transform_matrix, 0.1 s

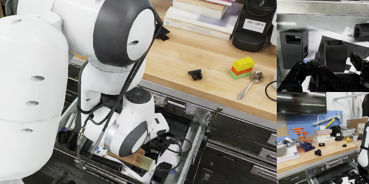R 400 -23 150, 2 0 -100, -7 100 0, 65. Camera -32 -257 1012, 60 33 -73, 48 -88 0
matrix: -0.997 -0.068 0.018 0.400 -0.068 0.998 0.003 -0.023 -0.019 0.002 -1.000 0.150; gripper: 0.065

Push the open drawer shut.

matrix: -0.997 -0.070 -0.043 0.374 -0.070 0.998 -0.001 -0.030 0.043 0.002 -0.999 0.215; gripper: 0.043
